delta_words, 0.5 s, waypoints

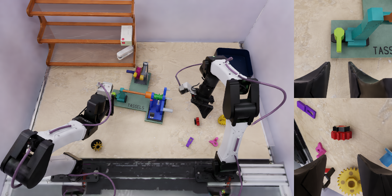R 271 896 420, -29 85 -44, 15 49 86, 52. L -169 895 466, 18 51 84, 98 -1 -21, 31. Camera 966, 1 88 48, 100 -1 0

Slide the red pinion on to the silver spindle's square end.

R left 18 down 41 near 21 tipaway 1 cw 1 tipleft 1 close 1 L right 1 up 2 away 1 tipaway 0 open 1
